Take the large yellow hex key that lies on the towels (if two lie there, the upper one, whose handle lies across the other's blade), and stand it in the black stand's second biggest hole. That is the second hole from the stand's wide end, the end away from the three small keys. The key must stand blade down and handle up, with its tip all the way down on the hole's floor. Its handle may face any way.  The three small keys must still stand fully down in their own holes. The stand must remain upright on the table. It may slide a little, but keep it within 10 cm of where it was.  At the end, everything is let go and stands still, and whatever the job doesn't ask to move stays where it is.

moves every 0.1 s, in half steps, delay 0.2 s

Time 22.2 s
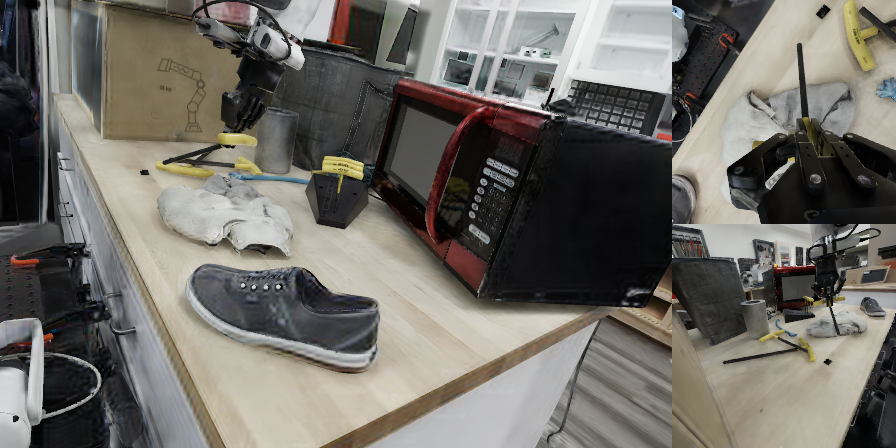C522 R456545446471595492529516594013e391432381

R599428539496492447490
R593438538495492451490
R582448533495492457490
R582456535495492459490
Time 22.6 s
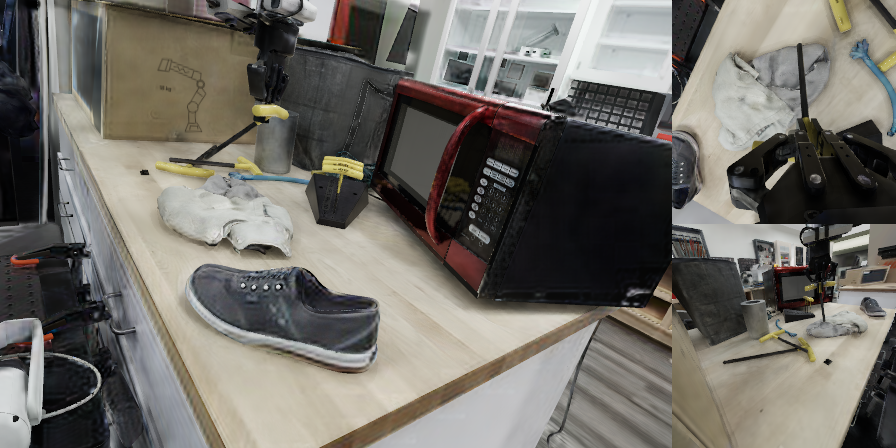C522 R470533452497599490530511595013e388431380

R586460540495492457490
R578468540496492462490
R581470545496490460490
R587472546497490458490
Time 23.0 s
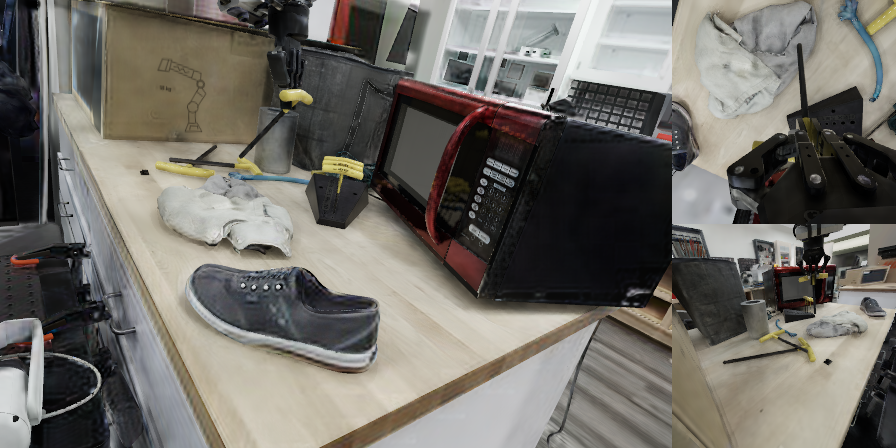C522 R481526455516598487531507595013e389432381

R574476541497490464490
R573480543496490462490
R573480543496490460490
R562484540497490464490
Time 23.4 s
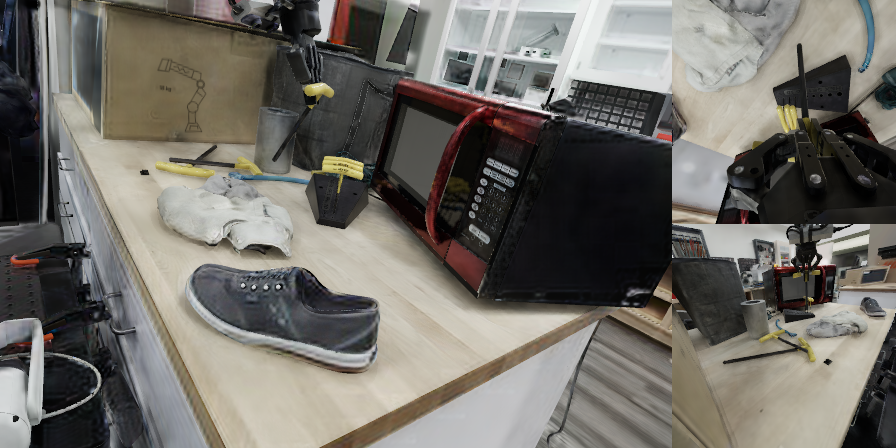C522 R492523460533593486530504595013e391433383

R555490540497490464490
R550492536497490466490
R547492533497490466490
R535494530497490472490
